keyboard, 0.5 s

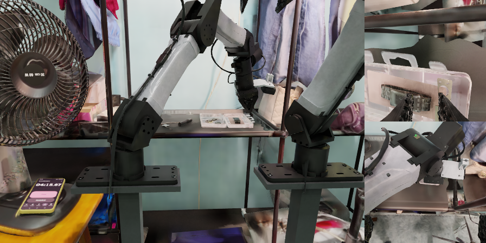R 204 -123 702, -5 72 69, 100 1 7, 94. L 243 185 894, 25 93 28, -1 29 -96, 25. Camera 251, 0 25 97, 100 0 0

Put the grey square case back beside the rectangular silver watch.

L> a60 f2 s3 k2 e4 j4
